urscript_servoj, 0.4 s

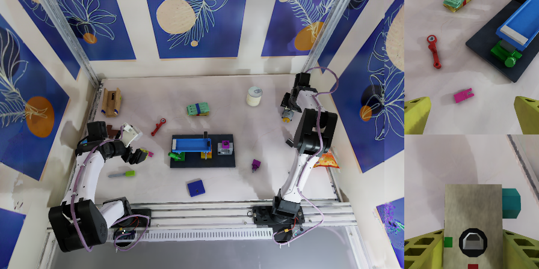R joints -14 122 95 -34 5 9, 503 -453 63, 44 -20 -87, -42 -91 0, 46. L joints 11 62 43 -43 40 51, 261 248 142, 47 -55 -69, -75 -66 1, 85. Camera -169 -15 949, 51 1 -86, -2 -100 -2
servoj([-0.2473, 2.1280, 1.6525, -0.5867, 0.0929, 0.1567]) # right
rq_move(128) # right
servoj([0.1993, 1.0887, 0.7493, -0.7502, 0.6895, 0.8909]) # left
rq_move(23) # left

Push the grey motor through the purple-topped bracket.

servoj([-0.2263, 1.9792, 1.6269, -0.6681, -0.1033, 0.2055]) # right
rq_move(251) # right
rq_move(20) # left
